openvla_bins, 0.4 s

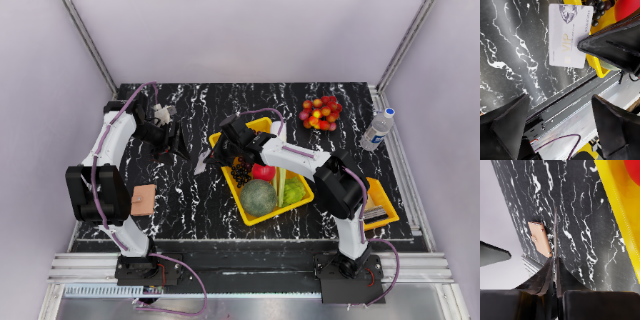R -105 -1 969, -63 4 77, 68 50 53, 2. L -191 -6 922, 59 32 74, 81 -20 -56, 71. Camera 963, -1 -50 -86

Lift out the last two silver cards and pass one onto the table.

128 132 133 125 132 127 0 128 128 128 128 128 128 208
